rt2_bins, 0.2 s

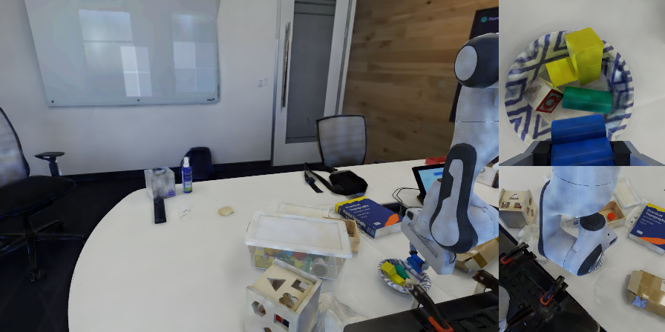R 391 -126 91, 12 -1 -99, 97 -21 12, 42. Camera -147 603 660, 89 -28 -35, -29 -96 2

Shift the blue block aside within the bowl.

0 129 128 121 129 137 128 132
